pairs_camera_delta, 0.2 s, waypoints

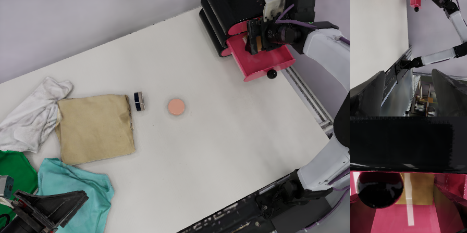R 275 -245 778, -24 -35 91, 93 -34 12, 75. L -208 174 508, 56 -66 49, 27 -41 -87, 63. Camera 751, 0 -32 -95

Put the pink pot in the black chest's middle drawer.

R: position x=-1 y=+23 z=-42 rotation rx=-2.3 ry=+0.3 rz=-0.1 grip=-1 | L: position x=+0 y=+0 z=+0 rotation rx=+0.0 ry=+0.0 rz=+0.1 grip=+1
